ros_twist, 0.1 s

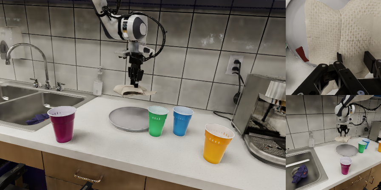R 708 -88 302, -1 0 -100, 76 66 -1, 42. Camera -15 -265 476, 94 16 -29, 20 -98 9

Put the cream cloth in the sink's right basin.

twist: {linear: {x: -0.013, y: 0.106, z: 0.004}, angular: {x: 0.04, y: -0.06, z: -0.32}}
gripper: {position: 0.004}
